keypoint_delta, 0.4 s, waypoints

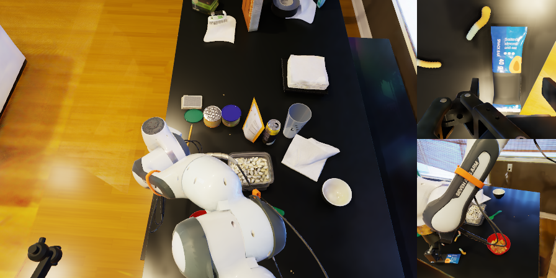R -162 1068 413, 2 100 -2, -96 1 -28, 74. Camera 1138, 0 89 46, 100 0 0

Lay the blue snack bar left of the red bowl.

R498541501501501505492499501
